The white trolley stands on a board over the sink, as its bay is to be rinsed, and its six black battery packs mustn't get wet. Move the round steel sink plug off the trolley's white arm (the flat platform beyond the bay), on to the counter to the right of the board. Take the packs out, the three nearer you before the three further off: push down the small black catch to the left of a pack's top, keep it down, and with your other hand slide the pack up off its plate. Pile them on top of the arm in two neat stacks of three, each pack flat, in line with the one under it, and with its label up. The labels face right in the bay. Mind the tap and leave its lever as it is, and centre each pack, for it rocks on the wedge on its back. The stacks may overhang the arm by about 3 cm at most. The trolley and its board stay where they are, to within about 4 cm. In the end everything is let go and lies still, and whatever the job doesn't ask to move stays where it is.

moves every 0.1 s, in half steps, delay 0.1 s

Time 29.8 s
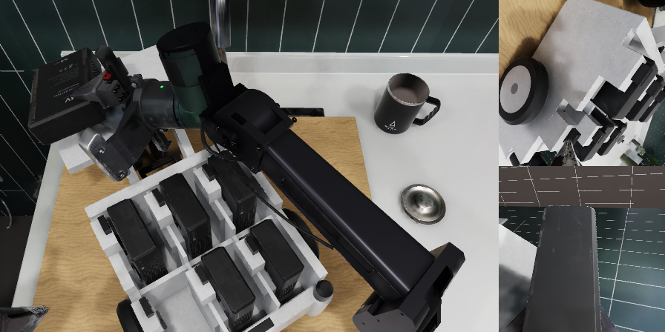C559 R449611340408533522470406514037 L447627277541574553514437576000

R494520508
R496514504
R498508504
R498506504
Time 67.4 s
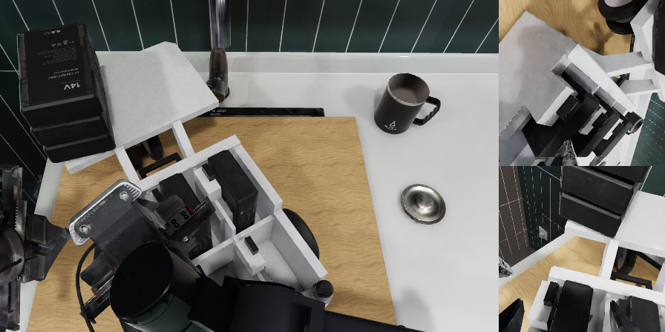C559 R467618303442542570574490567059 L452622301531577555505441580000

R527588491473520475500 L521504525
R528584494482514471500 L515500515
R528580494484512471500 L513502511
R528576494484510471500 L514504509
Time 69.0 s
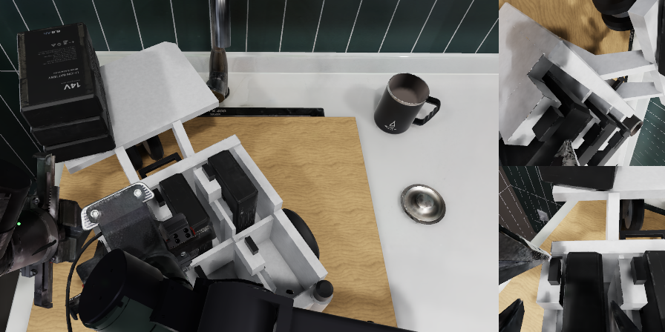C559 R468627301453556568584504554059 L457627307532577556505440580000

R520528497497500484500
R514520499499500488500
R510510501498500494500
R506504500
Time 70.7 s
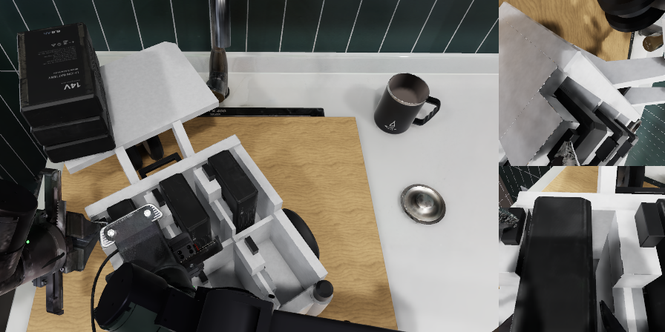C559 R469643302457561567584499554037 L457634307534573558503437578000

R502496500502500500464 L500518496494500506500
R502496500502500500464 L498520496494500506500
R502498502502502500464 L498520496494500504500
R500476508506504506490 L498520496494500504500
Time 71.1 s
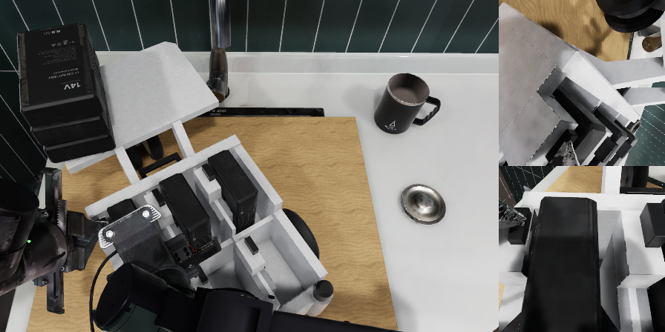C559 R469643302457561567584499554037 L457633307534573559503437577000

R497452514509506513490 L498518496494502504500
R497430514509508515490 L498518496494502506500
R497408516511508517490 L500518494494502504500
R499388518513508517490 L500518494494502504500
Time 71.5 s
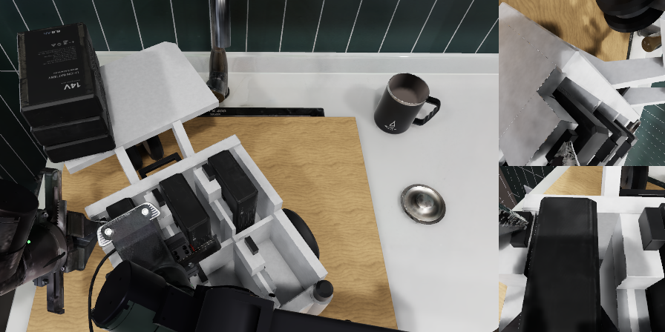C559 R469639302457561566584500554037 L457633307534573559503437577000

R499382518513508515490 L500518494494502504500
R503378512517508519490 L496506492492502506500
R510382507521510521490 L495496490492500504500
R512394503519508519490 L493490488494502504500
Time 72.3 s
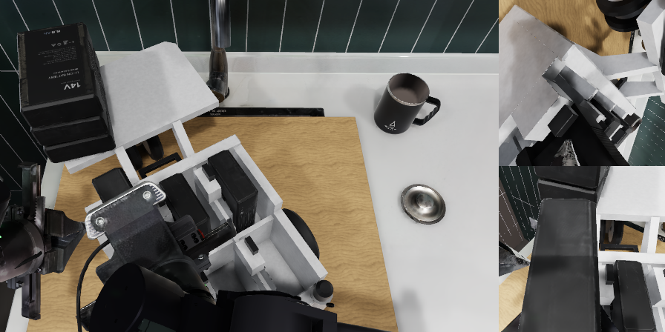C559 R474609297450543575583497556037 L452623302534575556504439579000

R532398506541498520490 L461472452500504502500
R529424516540492510490 L480494459
R525438519538484504490 L494504466502506500500
R523438519538480502490 L496506472
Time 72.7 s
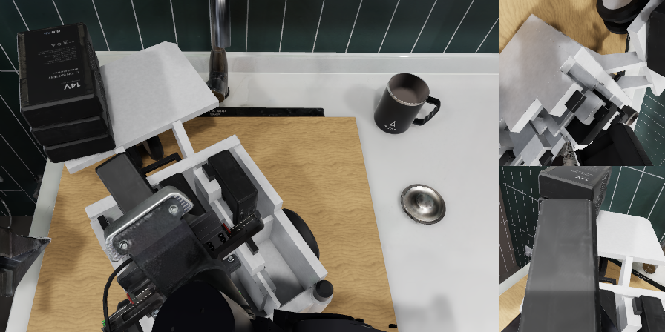C559 R480603299445529578577481561037 L446619294535575556505438579000

R519434515538476502490 L493506476502502500500
R517432513538476504490 L493506478
R513432515540474504490 L495504480502500500500
R511432515540474504490 L493504482504500500500
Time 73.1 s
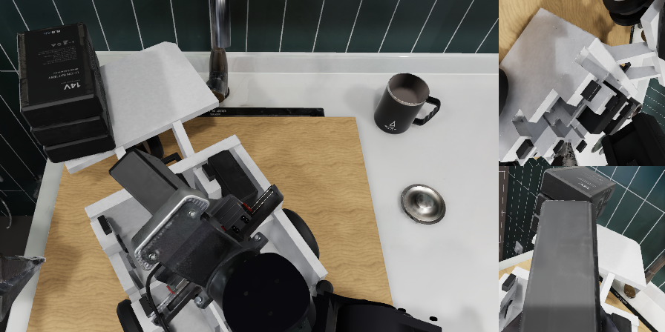C559 R485603302436524573563461567037 L446619288538573557506437577000

R509432517542474504490 L493504484
R507428514542474504490 L495504486502500500500
R505426514544472504490 L495504486
R505424514546472506490 L495502486502500500500
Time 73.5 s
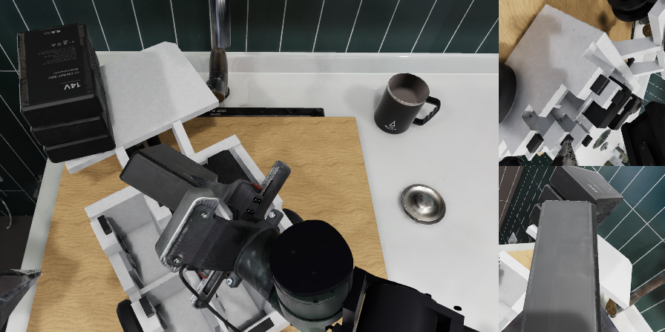C559 R488604307429522566545442568037 L446620285539572557507436576000

R505422512548470507490 L493504490
R505418512550470505490 L495504490
R505414510552470505490 L495504490502500502500
R506414508554468505490 L492502492
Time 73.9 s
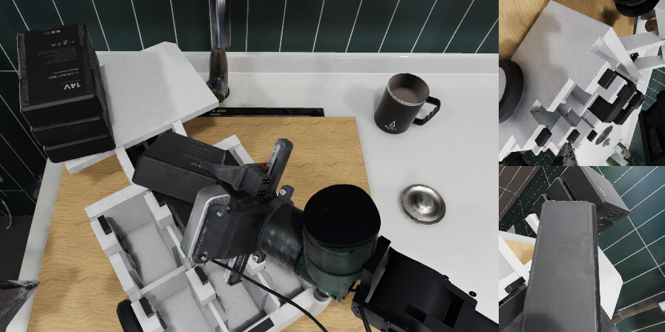C559 R491606312421522558526427563037 L446620282541572557508435576000

R504416506554468505490 L494502494
R504416506556468505490 L494502498
R501418510556468503490 L494500502
R499418512556466501490 L494500502
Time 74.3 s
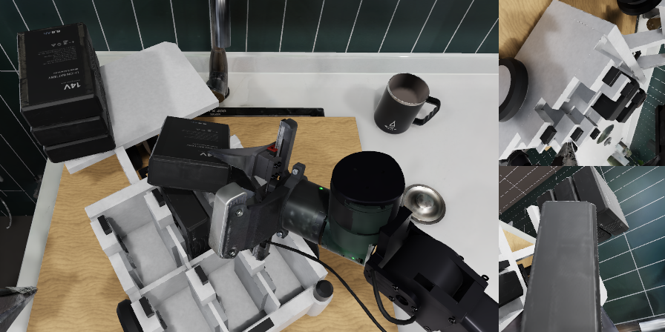C559 R493606316415521548509416553037 L445621281540572557508435576000

R487416527556466499490 L496500502
R476420539554464495490 L496500502
R467428548548466495490
R463436548542470494490
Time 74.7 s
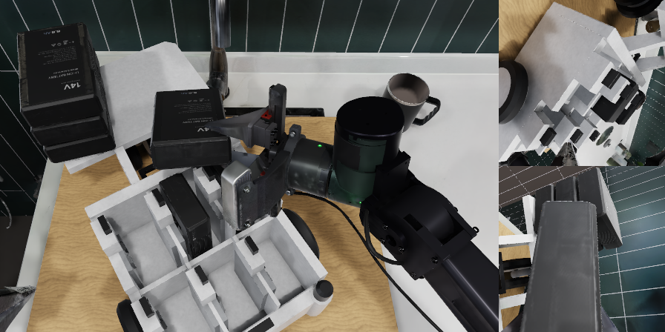C559 R491604327410524537492408538037 L445621281539572558508435576000

R461440548540470496490
R473438523534476504490
R471438520532476504490
R464434534532472502490
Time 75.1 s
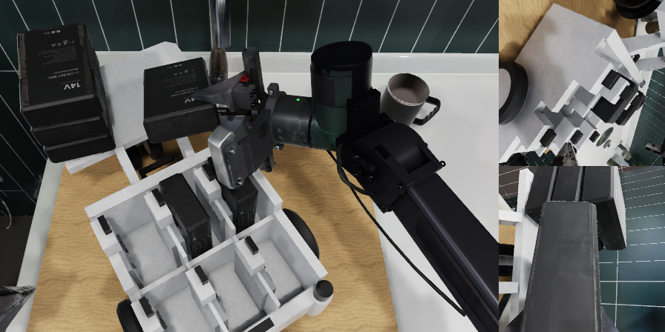C559 R487605337410530532479407531037 L445621281539572558508435576000

R457436548536470500490
R471444524530476504490
R484448495524482509490
R487440479521482513490
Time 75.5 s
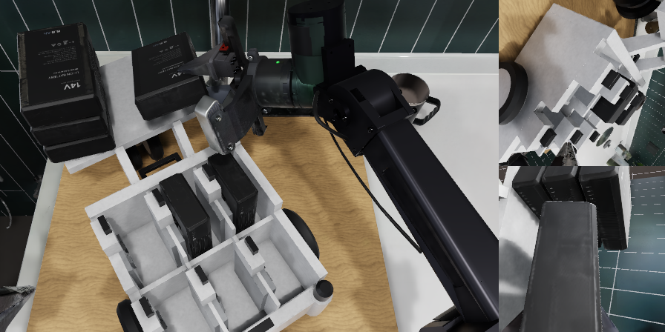C559 R483606347411536527471408524037 L445621281539572558508435576000

R485430477523484517490
R485430477523484517490
R485432479521484517490
R487434479521484517490
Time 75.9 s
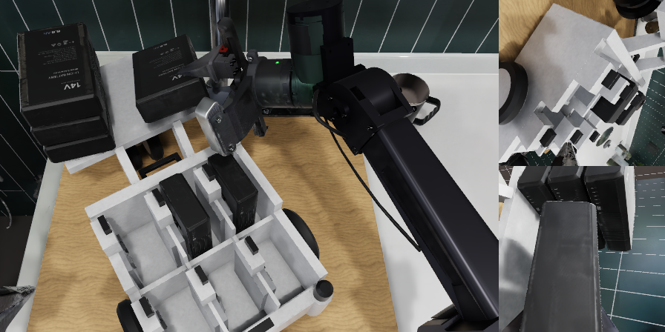C559 R483605346410535527470407523037 L445621281539572558508435576000

R489440481519486517490
R491456487515490513490
R496472494510494507490
R498486498
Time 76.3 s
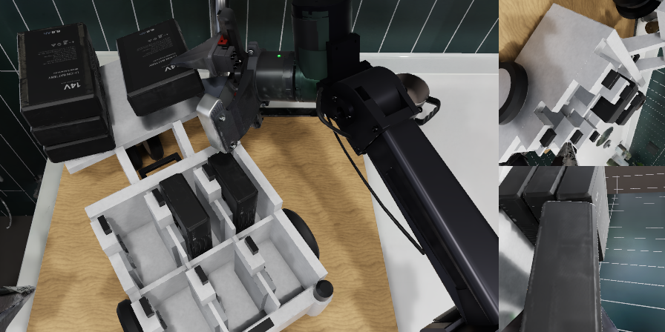C559 R481597344406527523476404513037 L445621281539572558508435576000

R491516524500500498490
R481540547496502492490
R477552559495502490490
R486546545495504490490
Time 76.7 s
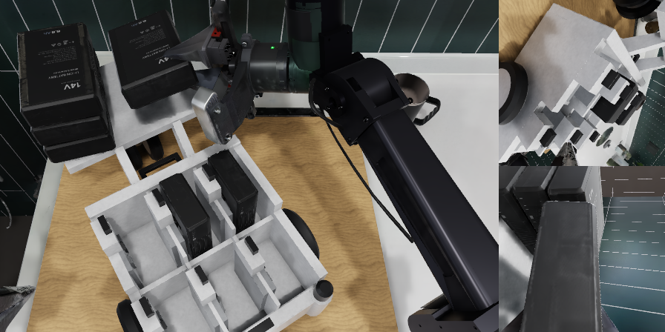C559 R478601350407528522474404513037 L445621281539572558508435576000

R490538530496502492490
R491528522
R489526517
R489526517
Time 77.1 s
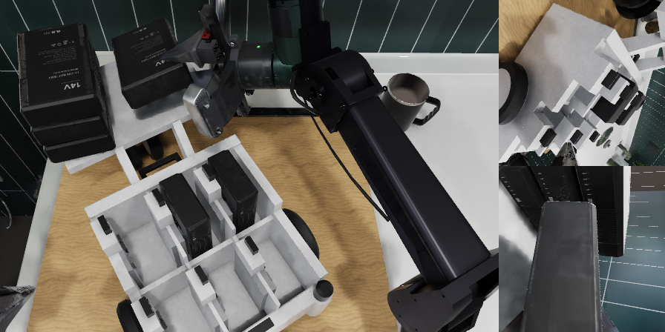C559 R476607354408531522471405514037 L445621281539572558508435576000

R491526516
R491524514498502498490
R493522512
R493520512
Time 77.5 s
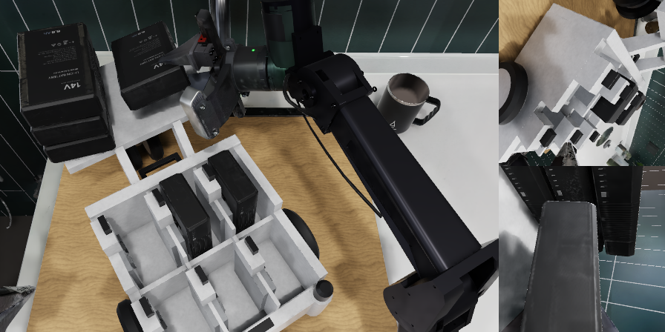C559 R475610355408532522471405515037 L445621281539572558508435576000

R493520514
R493520514
R495516510
R498512506
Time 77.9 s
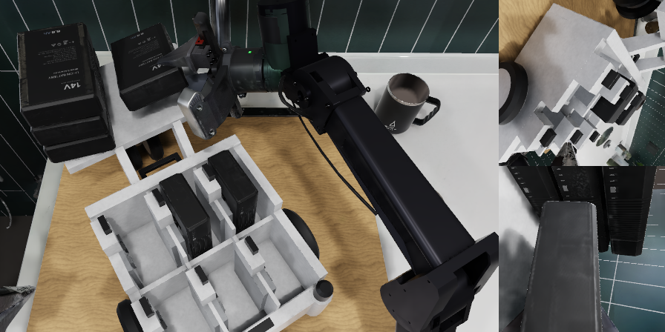C559 R474612357408532522471405515037 L445621281539572558508435576000

R498508504
R498508504
R498508504
R500508506
R500506504
R500506504
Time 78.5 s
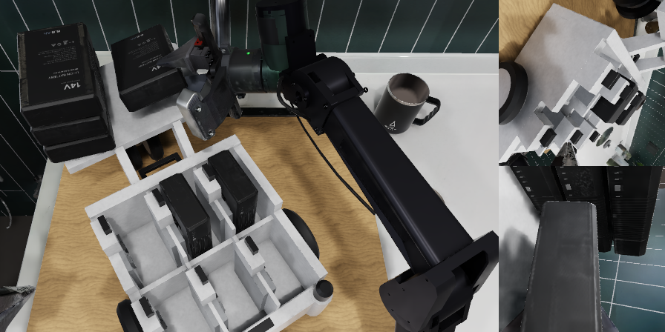C559 R474612357408532523471406515037 L445621281539572558508435576000

R500504502
hold
hold
hold
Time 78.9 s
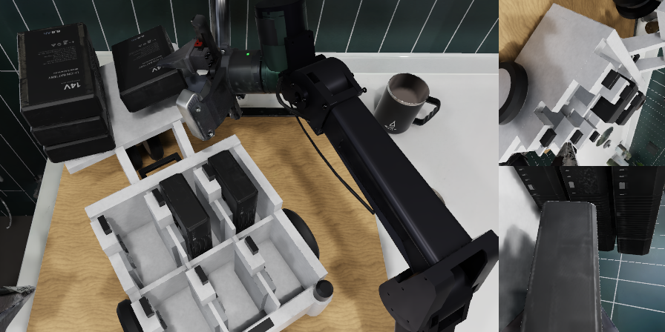C559 R474613357408532523470406515037 L445621281539572558508435576000

hold
R496506500498496500490
R494514498498492500490
R494516496498492500490
R498512492498494500490
R498532492492494492522
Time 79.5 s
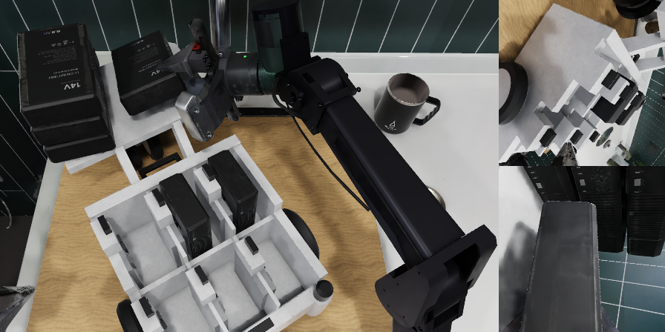C559 R473616358408533521470406515037 L445621281539572558508435576000

R496554494487496479522
R498578496480500471518
R500610496470504462500
R518596497472506468500
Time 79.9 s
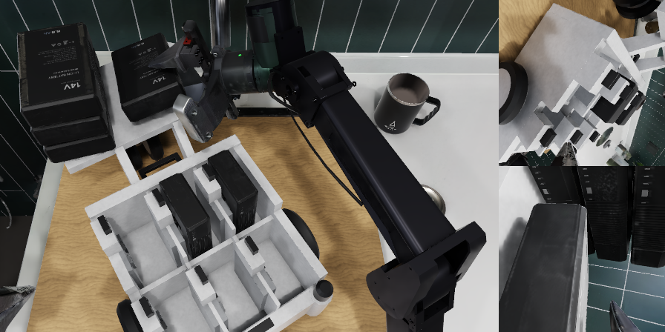C559 R472620358410541517461409515059 L445621281539572558508435576000

R534566494479506477500
R541540488485504485500
R547538487483504487500
R549532483481504489500
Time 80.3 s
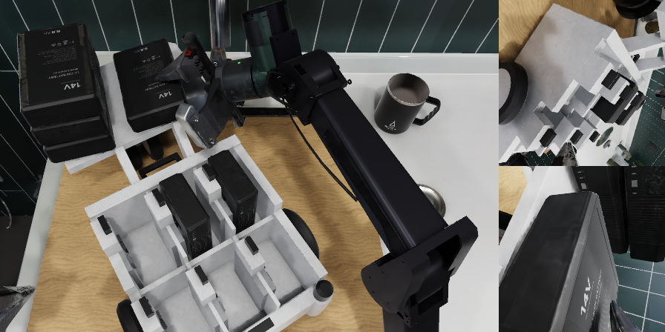C559 R476624358413545518457411517059 L445621281539572558508435576000

R547528479479502489500
R551514479477504487500
R557500479475504485500
R549510481473504485500
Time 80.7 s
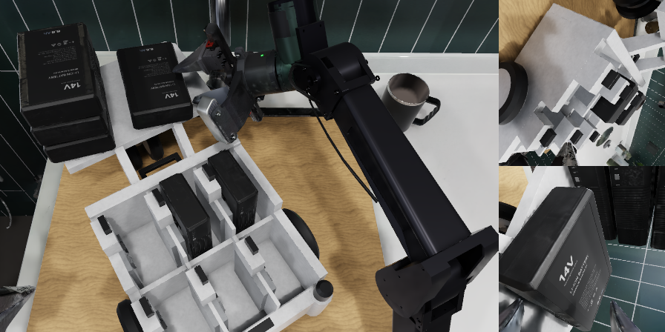C559 R483614357412543519459410515059 L445621281539572558508435576000

R532538466460516490500
R517558451450526493500
R511538445452534499500
R511522447456538504500
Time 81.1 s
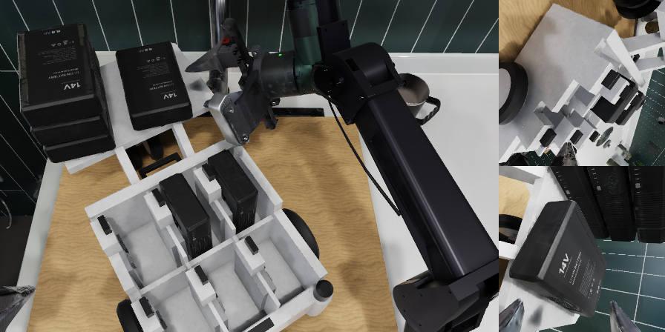C559 R486611349412542522465411530059 L445621281539572558508435576000

R512534455452540501500
R512544459450540501500
R512554463450542501500
R512560465452542501500
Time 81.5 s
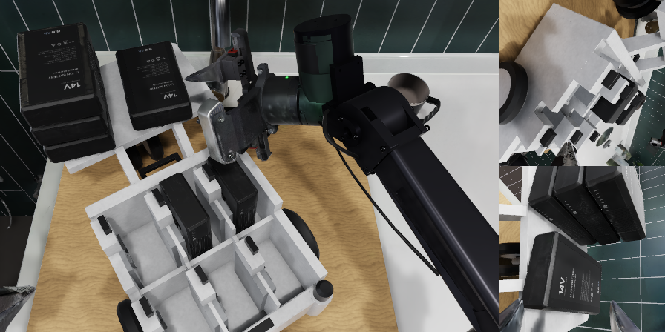C559 R486607339413537532482415550059 L445621281539572558508435576000

R510568468452542501500
R512574471452540499500
R511576473452540499500
R511576473452542499500
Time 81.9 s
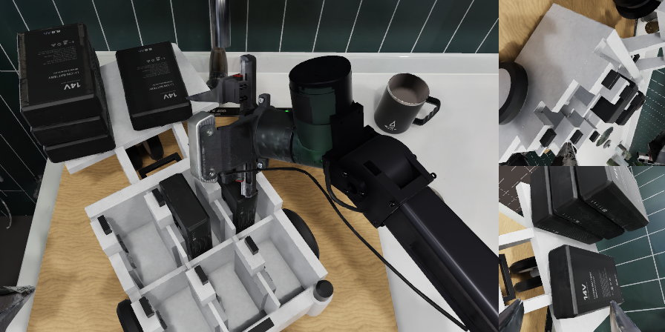C559 R486609332416535542501425566059 L445621281539572558508435576000

R511576473454542500500
R513578473454542500500
R515578473454542498500 L513500517
R515580473456542498500 L526498533500498500500
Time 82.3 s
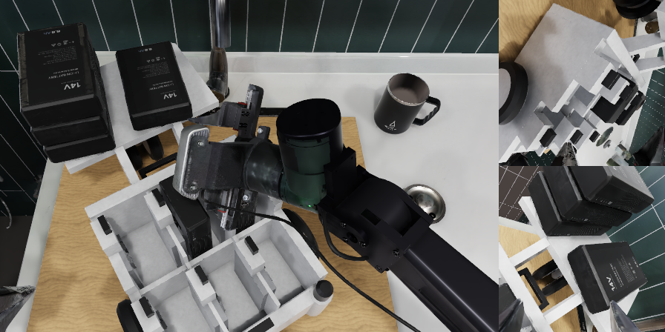C559 R485611325422536551522439576059 L445621282538572558507435576000

R515580475458542496500 L543496550498500500500
R517580477458540496500 L551496557498500500500
R519576487466532490500 L540494544
R521576485467530488500 L540492544500502500500
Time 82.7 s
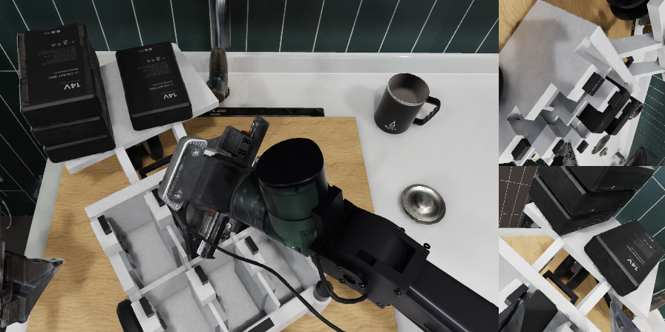C559 R484613319427537558541455580059 L453621292536574557507437577000

R521582479465534488500 L543492550498500500500
R521580483469530486500 L538494544
R523580489469532486500 L538494544498500500500
R525582489467534488500 L541490550
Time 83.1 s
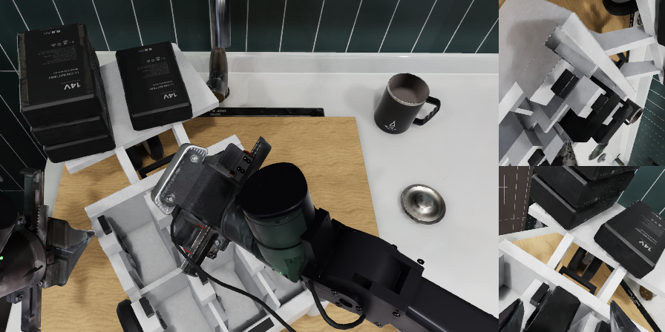C559 R484615315433540562554468578059 L459620301534575556506439579000

R525580491471528484500 L536494542500500500500
R524580495469532484500 L536498542498498498500
R524582497469534486500 L538498544498496496500
R526576499473528485500 L530502534498496496500
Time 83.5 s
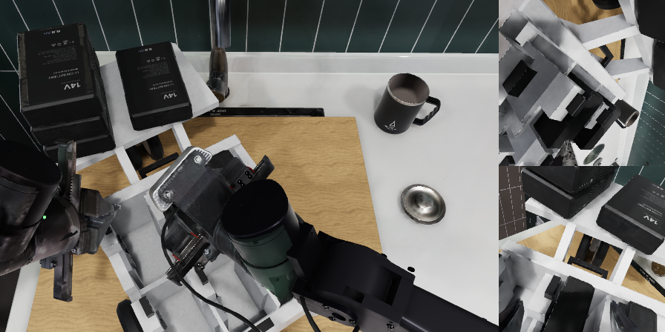C559 R484619313438545565565483574059 L466621310532577556505440580000

R528572502475528485500 L525506525498494492500
R528572500475528485500 L523508523499492490500
R528572500475528483500 L525512523498492492500
R528568502481522479500 L517508515498494494500
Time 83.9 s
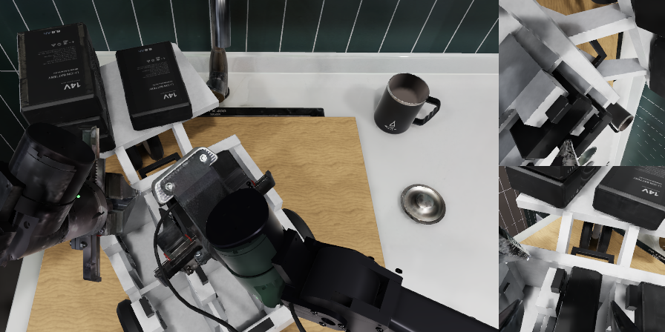C559 R484621312443548566574495567059 L470623314532577556500441581000

R528566502483520479500 L511506511500494494500
R528564500483520479500 L509508511500494494500
R530562500483520479500 L509508511500494494500
R530564500485520479500 L509508511500494494500
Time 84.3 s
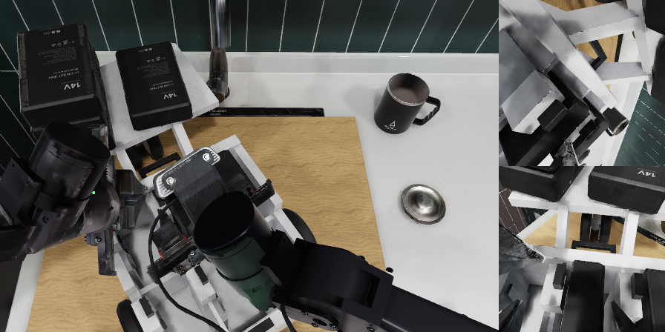C559 R484623312446551567578502562059 L472625316532576557495442581000

R530564502485520477500 L509508511498494496500
R530562502485518477500 L511508511498494496500
R532560502487516477500 L508504506500496496500
R532558500489512475500 L506500504
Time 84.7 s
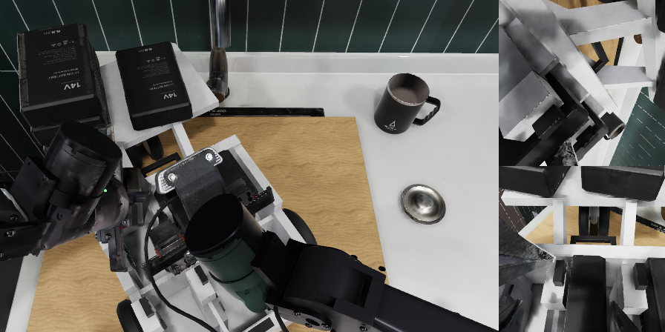C559 R484624312448553567582507558059 L473627318531576557491443582000

R530556502493510474500 L502498502
R530556502493508474500
R530554502493508474500
R530554502493508474500
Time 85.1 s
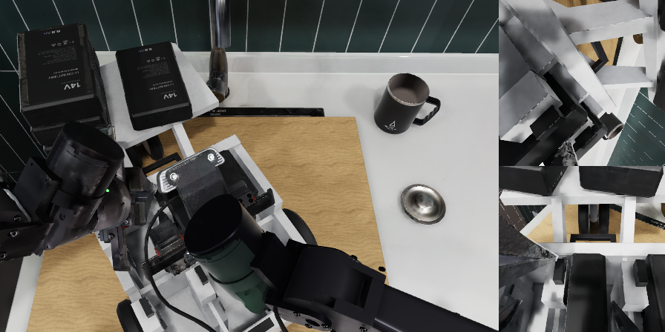C559 R484625312450554567582506556059 L474627318532576557490443582000

R526546501495508478500
R520532499495504484500
R512518499497502490500
R506510498
